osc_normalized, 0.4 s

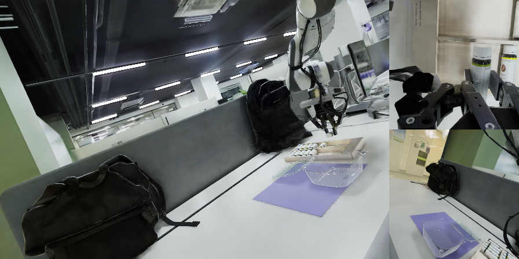R 526 -374 76, -3 20 -98, 100 10 -1, 23. Camera 60 579 377, 86 -51 -5, -49 -79 -38

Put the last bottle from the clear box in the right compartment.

[-0.001, 0.003, 0.005, 0.007, 0.000, 0.010, 0.99]
